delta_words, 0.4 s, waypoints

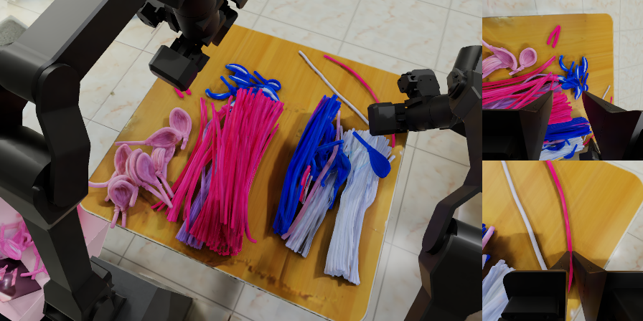R 328 609 380, -18 89 42, 98 12 16, 2. L -54 417 396, 3 95 30, 54 -27 80, 38. Camera 626, 0 91 42, 100 0 0

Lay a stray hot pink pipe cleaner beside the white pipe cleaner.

R up 1 tipaway 0 open 14 L right 0 open 2
